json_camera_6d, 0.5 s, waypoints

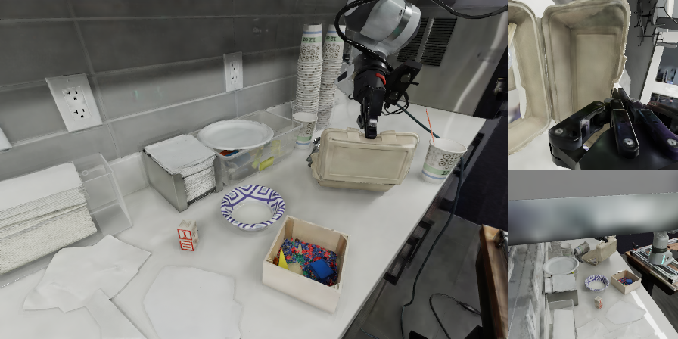R 275 -85 583, -15 91 -39, -9 -40 -91, 5. Camera 432, 0 -84 -54
{"arm": {"position": [0.275, -0.085, 0.583], "rotation": [0.985, 0.101, -0.141, -0.089, -0.404, -0.911], "gripper": 0.005}}

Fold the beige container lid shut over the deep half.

{"arm": {"position": [0.273, -0.085, 0.582], "rotation": [0.985, 0.097, -0.143, -0.092, -0.404, -0.910], "gripper": 0.005}}
